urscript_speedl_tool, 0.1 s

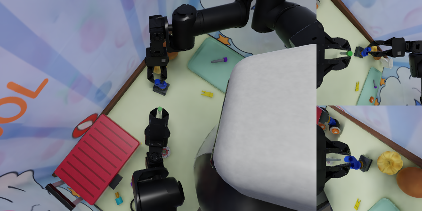R -4 761 270, 1 93 -37, 100 1 6, 26. L 6 735 133, 8 60 79, 99 0 -10, 18. Camera 871, 0 98 21, 100 0 0

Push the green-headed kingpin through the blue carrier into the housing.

speedl(in_tool([0.004, 0.002, 0.009, 0.02, 0.03, -0.01]), a=5) # right
rq_move(221) # right
speedl(in_tool([0.000, 0.000, 0.000, 0.00, 0.00, 0.00]), a=5) # left
rq_move(246) # left
